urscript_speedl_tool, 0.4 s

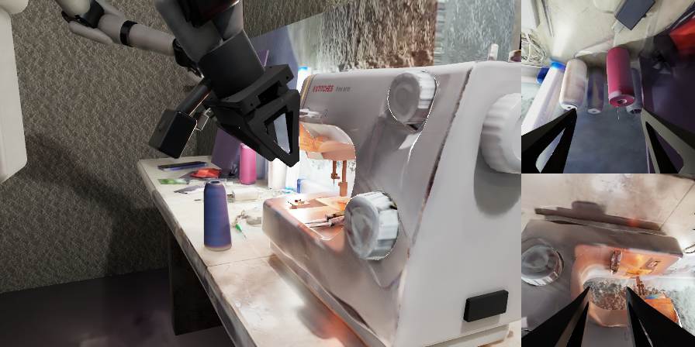R 22 65 438, 47 84 27, -49 -1 87, 39. L -59 101 1074, 40 86 30, -58 -2 82, 75. Camera 256, 0 20 98, 100 0 0

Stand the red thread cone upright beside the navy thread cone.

speedl(in_tool([0.000, 0.000, 0.000, 0.00, 0.00, 0.00]), a=5) # right
rq_move(142) # right
speedl(in_tool([-0.013, 0.029, 0.000, -0.02, -0.01, -0.05]), a=5) # left
rq_move(40) # left
